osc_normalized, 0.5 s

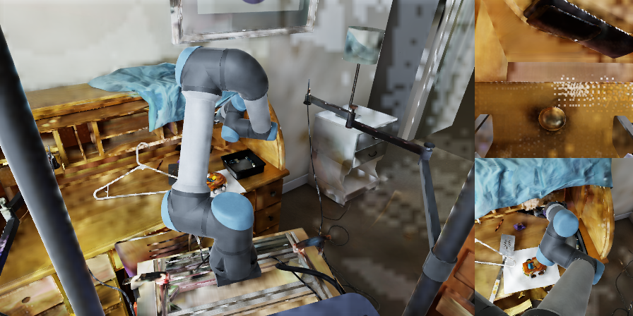R 702 -97 213, 75 25 -62, -31 95 0, 85. Camera -622 163 816, 83 -23 -51, -27 -96 0

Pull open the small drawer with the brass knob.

[0.059, 0.020, -0.046, 0.000, 0.000, 0.000, -1.00]
